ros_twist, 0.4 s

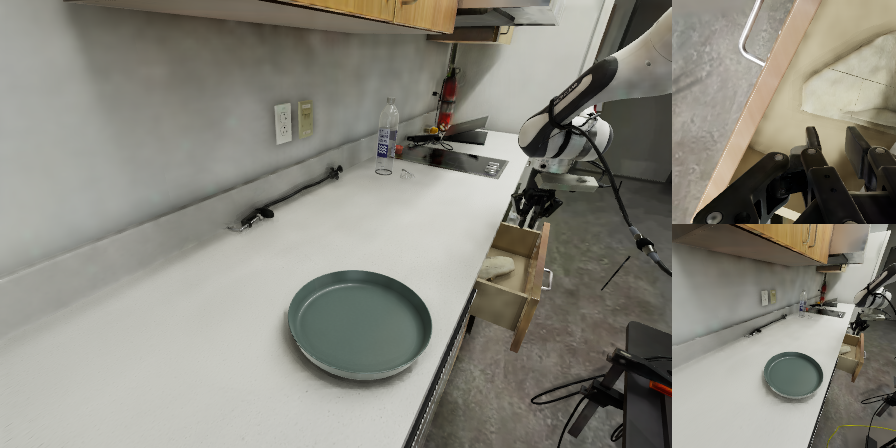R 460 -469 199, 3 2 -100, 83 56 3, 26. Camera 375 552 633, 54 -70 -47, -78 -62 3

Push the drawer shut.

twist: {linear: {x: -0.002, y: 0.003, z: -0.006}, angular: {x: 0.00, y: 0.01, z: 0.01}}
gripper: {position: 0.026}
